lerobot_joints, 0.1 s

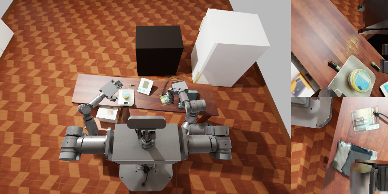R joints -73 113 -147 143 125 114 -4, 395 -231 219, -25 0 -97, -85 47 22, 123, tips -60 -29 152, -101 -167 146, -78 -189 142, -6 -90 64. L joints -87 -87 -114 130 -70 -71 -111, 455 252 170, 10 11 -99, 96 -26 6, 91, tips -59 64 140, -79 165 130, -58 193 128, -11 105 32. Camera -151 7 1247, 46 -1 -89, -1 -100 0
{"right_j1.pos": -72.7, "right_j2.pos": 112.7, "right_j3.pos": -147.4, "right_j4.pos": 143.1, "right_j5.pos": 125.5, "right_j6.pos": 114.1, "right_j7.pos": -3.5, "right_grip.pos": 99, "right_thumb_x.pos": -59.8, "right_thumb_y.pos": -28.5, "right_thumb_z.pos": 151.8, "right_index_x.pos": -101.3, "right_index_y.pos": -167.4, "right_index_z.pos": 146.5, "right_middle_x.pos": -77.7, "right_middle_y.pos": -188.9, "right_middle_z.pos": 142.5, "right_ring_x.pos": -5.6, "right_ring_y.pos": -90.0, "right_ring_z.pos": 64.1, "left_j1.pos": -86.9, "left_j2.pos": -87.2, "left_j3.pos": -114.4, "left_j4.pos": 129.8, "left_j5.pos": -70.1, "left_j6.pos": -70.9, "left_j7.pos": -110.7, "left_grip.pos": 70, "left_thumb_x.pos": -59.1, "left_thumb_y.pos": 64.5, "left_thumb_z.pos": 140.4, "left_index_x.pos": -78.8, "left_index_y.pos": 164.8, "left_index_z.pos": 130.3, "left_middle_x.pos": -58.0, "left_middle_y.pos": 192.9, "left_middle_z.pos": 128.5, "left_ring_x.pos": -11.1, "left_ring_y.pos": 105.0, "left_ring_z.pos": 32.5}

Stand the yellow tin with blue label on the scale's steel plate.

{"right_j1.pos": -72.7, "right_j2.pos": 112.7, "right_j3.pos": -147.4, "right_j4.pos": 143.1, "right_j5.pos": 125.5, "right_j6.pos": 114.1, "right_j7.pos": -3.5, "right_grip.pos": 100, "right_thumb_x.pos": -59.8, "right_thumb_y.pos": -28.6, "right_thumb_z.pos": 151.8, "right_index_x.pos": -100.8, "right_index_y.pos": -166.7, "right_index_z.pos": 146.6, "right_middle_x.pos": -77.3, "right_middle_y.pos": -188.3, "right_middle_z.pos": 142.6, "right_ring_x.pos": -5.5, "right_ring_y.pos": -90.2, "right_ring_z.pos": 64.7, "left_j1.pos": -86.9, "left_j2.pos": -86.8, "left_j3.pos": -115.0, "left_j4.pos": 130.2, "left_j5.pos": -70.7, "left_j6.pos": -71.5, "left_j7.pos": -111.2, "left_grip.pos": 72, "left_thumb_x.pos": -58.8, "left_thumb_y.pos": 64.7, "left_thumb_z.pos": 140.2, "left_index_x.pos": -78.3, "left_index_y.pos": 164.0, "left_index_z.pos": 130.3, "left_middle_x.pos": -57.6, "left_middle_y.pos": 192.1, "left_middle_z.pos": 128.6, "left_ring_x.pos": -11.2, "left_ring_y.pos": 105.0, "left_ring_z.pos": 32.3}
